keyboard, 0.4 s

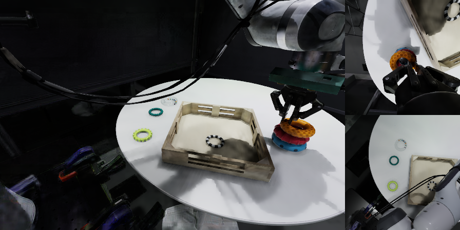R 361 285 429, 1 100 0, -68 1 73, 15. Camera 361, 0 52 85, 100 0 0

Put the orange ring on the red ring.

> x15
